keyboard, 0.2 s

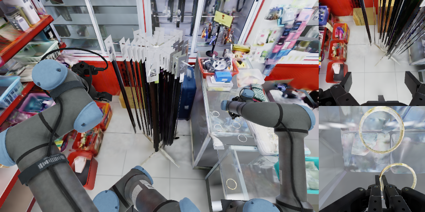R 626 1127 771, 1 100 0, 100 -1 -5, 5. L -274 510 450, -1 87 50, 100 4 -5, 87. Camera 1142, -1 78 63, 100 1 0

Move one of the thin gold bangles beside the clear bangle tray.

R> r1 z13
